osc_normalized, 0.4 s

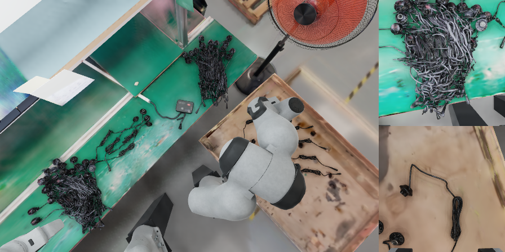R 132 -704 254, -1 1 -100, 98 -21 -1, 47. L 307 397 453, 4 -3 -100, 0 -100 3, 78. Camera 226 -239 1246, 13 -10 -99, -59 -81 0

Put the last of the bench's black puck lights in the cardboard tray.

[0.003, -0.002, 0.001, 0.000, 0.000, 0.000, -0.23, 0.000, 0.000, 0.000, 0.000, 0.000, 0.000, -1.00]
